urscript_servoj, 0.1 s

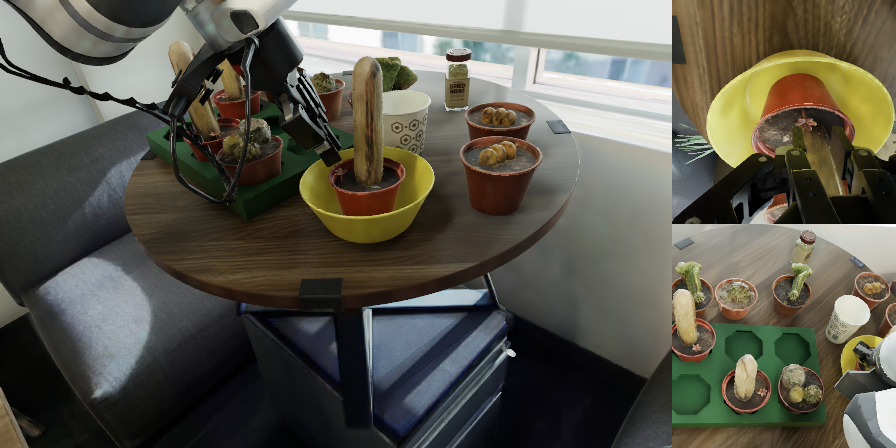R joints -14 2 -2 -134 -27 157 51, 570 -178 109, 31 -28 -91, 69 72 1, 25. Camera 229 -578 379, 52 62 -59, 71 -70 -11
servoj([-0.2478, 0.0416, -0.0393, -2.3434, -0.4757, 2.7463, 0.8856])
rq_move(181)

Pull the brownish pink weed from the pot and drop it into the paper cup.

servoj([-0.2668, 0.0305, -0.0273, -2.3458, -0.5064, 2.7373, 0.8997])
